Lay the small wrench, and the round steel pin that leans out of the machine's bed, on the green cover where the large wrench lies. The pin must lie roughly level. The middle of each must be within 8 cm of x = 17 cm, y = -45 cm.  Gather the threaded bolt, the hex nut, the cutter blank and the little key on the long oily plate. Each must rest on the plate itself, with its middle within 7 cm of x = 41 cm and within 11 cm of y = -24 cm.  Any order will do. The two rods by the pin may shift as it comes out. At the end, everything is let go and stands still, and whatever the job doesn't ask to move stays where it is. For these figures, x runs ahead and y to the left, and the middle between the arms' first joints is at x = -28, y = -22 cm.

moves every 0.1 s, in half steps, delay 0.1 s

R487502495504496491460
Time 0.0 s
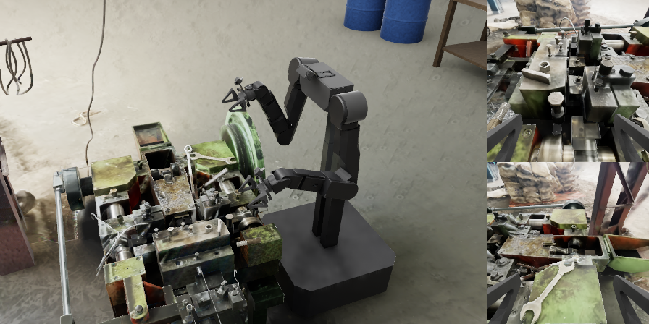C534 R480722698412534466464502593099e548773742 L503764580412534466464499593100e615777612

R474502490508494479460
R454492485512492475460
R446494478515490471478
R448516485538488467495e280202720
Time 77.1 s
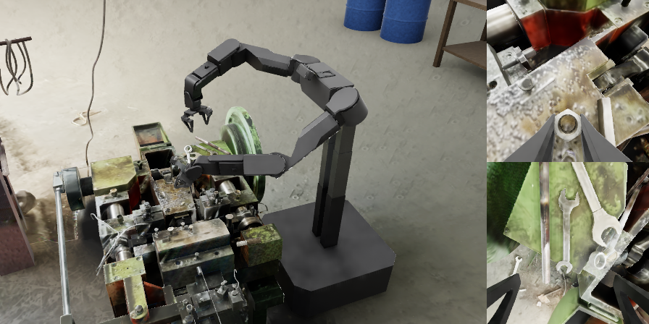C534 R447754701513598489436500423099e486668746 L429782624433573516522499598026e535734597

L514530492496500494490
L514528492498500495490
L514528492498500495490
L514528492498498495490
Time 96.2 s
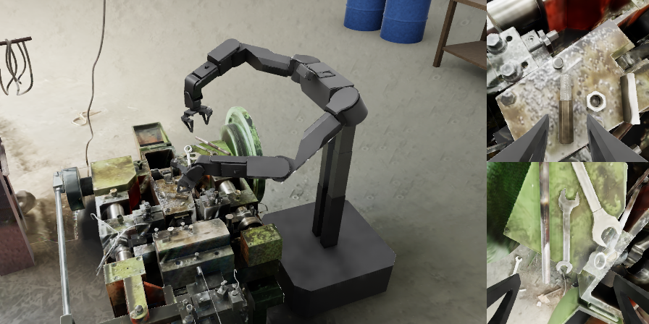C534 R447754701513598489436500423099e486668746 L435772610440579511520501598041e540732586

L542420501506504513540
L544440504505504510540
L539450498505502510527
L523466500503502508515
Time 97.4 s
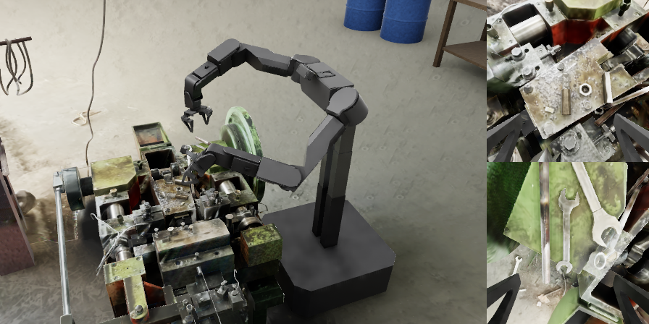C534 R447754701513598489436500423099e486668746 L444758610434574514522501598100e549735578

hold
hold
hold
hold
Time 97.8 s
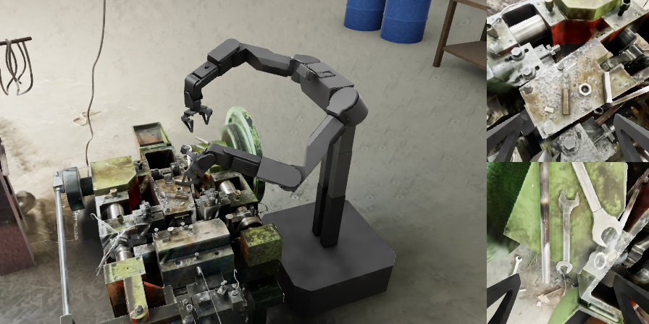C534 R447754701513598489436500423099e486668746 L444758610434574515522500598100e549735578

hold
hold
hold
hold
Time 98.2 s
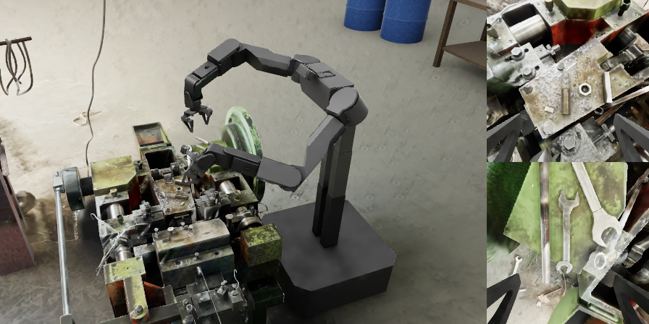C534 R447754701513598489436500423099e486668746 L444758610434574515522500598100e549736578

hold
hold
hold
hold
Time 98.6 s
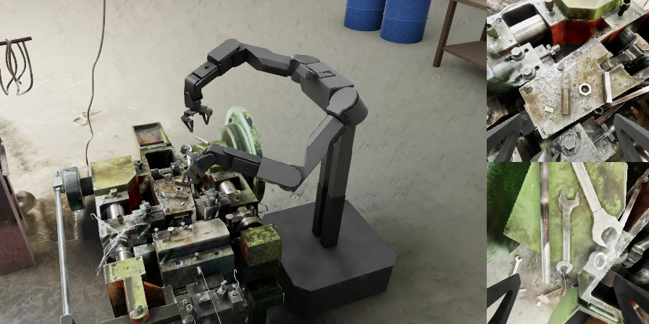C534 R447754701513598489436500423099e486668746 L444758610434574515522500598100e549736578

done
